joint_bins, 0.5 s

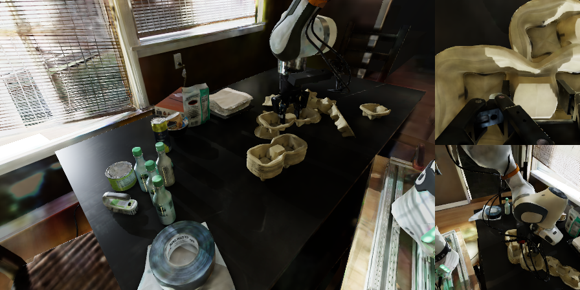R joints -13 15 -13 -137 6 140 4, 409 -199 147, -16 9 -98, 55 83 -2, 55. Camera 199 506 540, 50 -64 -58, -80 -59 -4

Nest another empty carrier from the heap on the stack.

140 116 140 117 126 123 129 43
